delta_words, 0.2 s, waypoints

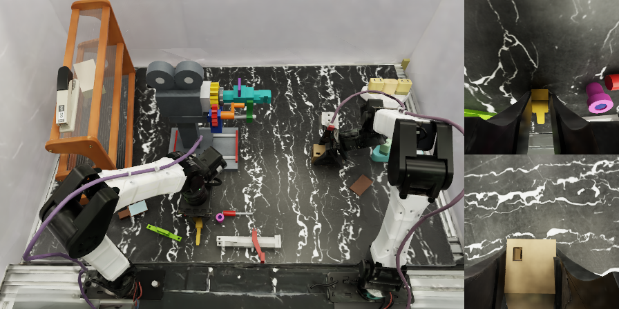R 218 892 537, -86 50 10, 12 0 99, 42. L -121 906 347, 2 100 10, 100 -1 -4, 17. Camera 921, -3 85 52, 100 4 0

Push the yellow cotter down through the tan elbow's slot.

R left 7 up 17 away 1 tipaway 0 close 42 L right 1 up 16 away 1 tipaway 0 close 17
